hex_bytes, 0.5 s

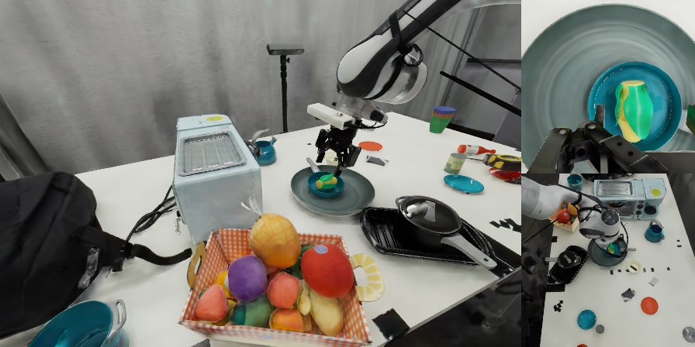R 185 345 559, -28 96 -5, -42 -7 90, 77. Camera 434, -3 53 85, 100 6 0

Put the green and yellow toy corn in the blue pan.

87070754F8008007FE16B
